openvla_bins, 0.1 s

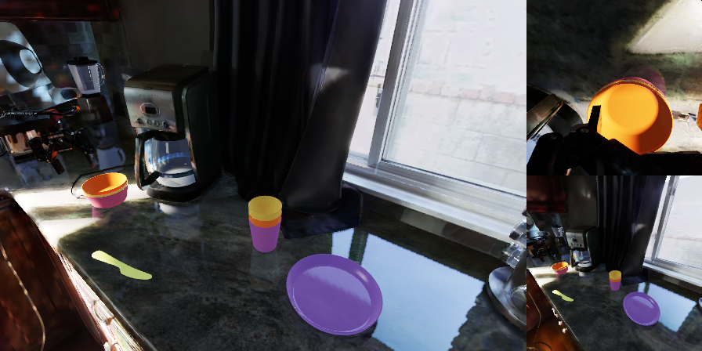R -492 -15 746, 19 85 50, -98 20 3, 88. Camera 480, 1 -88 -47

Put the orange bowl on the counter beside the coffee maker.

124 126 132 128 128 128 254
